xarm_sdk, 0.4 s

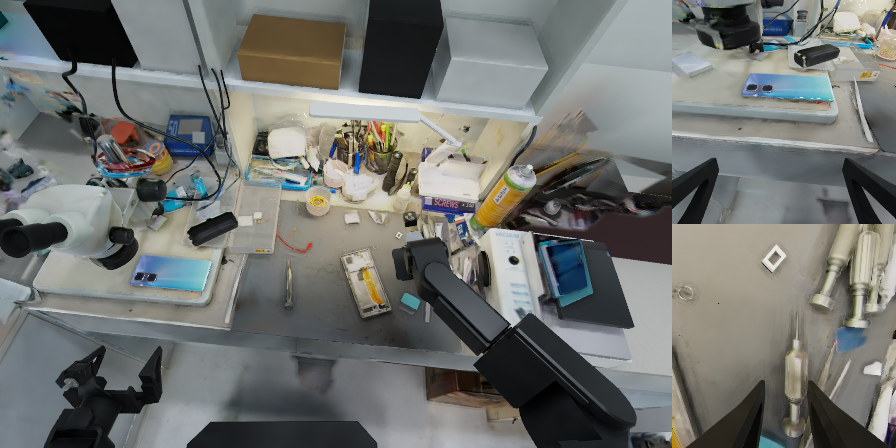R 602 -316 34, 29 -14 -95, 11 -98 18, 32. L 394 243 84, 93 -2 -37, -1 -100 2, 99. Base. Camera 270 -92 754, 52 -5 -85, 0 -100 6
right.set_servo_cartesian([601.5, -316.0, 34.3, 169.4, -15.6, 9.5])
right.set_gripper_position(275)
left.set_servo_cartesian([394.2, 243.1, 84.3, 176.7, -68.2, 2.5])
left.set_gripper_position(844)
base.move(0.0, 0.0, 0.0)

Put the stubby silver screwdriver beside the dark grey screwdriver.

right.set_servo_cartesian([606.7, -317.7, 26.4, 167.8, -13.4, 10.1])
right.set_gripper_position(288)
left.set_servo_cartesian([394.1, 243.1, 84.3, 176.8, -68.1, 2.5])
